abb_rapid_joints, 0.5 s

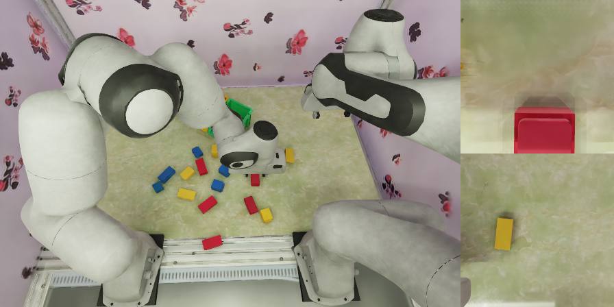R joints 0 -38 1 -158 -1 119 44, 327 -305 316, -2 -3 -100, 4 -100 3, 78. L joints -32 29 -21 -136 30 160 -33, 268 -103 40, 0 0 -100, -1 -100 0, 54. Camera -115 1 851, 51 -1 -86, -2 -100 0
T_ROB_R: MoveAbsJ [0.1,-38.3,1.1,-158.1,-1.1,118.8,44.4], vmax, fine, tool0;
T_ROB_R: g_MoveTo 78.0;
T_ROB_L: MoveAbsJ [-31.6,28.5,-20.7,-135.8,30.4,160.1,-33.4], vmax, fine, tool0;
T_ROB_L: g_MoveTo 54.5;

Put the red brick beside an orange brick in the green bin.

T_ROB_L: MoveAbsJ [-34.0,32.1,-17.8,-134.3,32.6,162.4,-35.2], vmax, fine, tool0;
T_ROB_L: g_MoveTo 55.7;
